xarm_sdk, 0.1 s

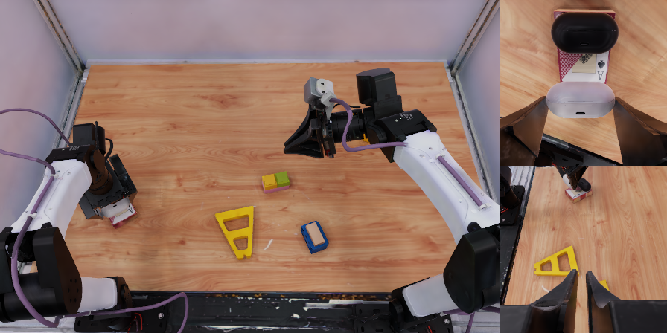R 284 -54 264, 0 97 -26, 100 0 -2, 12. L 235 345 81, 23 17 -96, 56 -83 -2, 68. Camera -160 -5 943, 50 3 -86, 2 -100 -3
right.set_servo_cartesian([284.1, -54.4, 264.1, -176.3, -75.1, 86.4])
right.set_gripper_position(109)
left.set_servo_cartesian([235.3, 345.2, 80.7, -179.0, -16.7, 33.9])
left.set_gripper_position(635)

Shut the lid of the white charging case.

right.set_servo_cartesian([284.1, -54.4, 264.2, -176.4, -75.1, 86.4])
right.set_gripper_position(101)
left.set_servo_cartesian([245.9, 348.9, 62.4, -179.2, -17.2, 33.5])
left.set_gripper_position(256)
